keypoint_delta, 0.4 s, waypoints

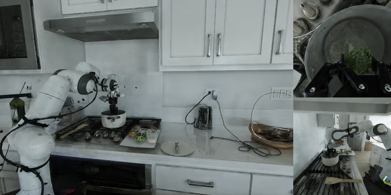R -277 377 1314, -2 100 -3, -49 1 87, 54. Camera 496, 0 16 99, 100 1 0

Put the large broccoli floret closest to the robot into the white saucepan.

R497527498502500509509498503
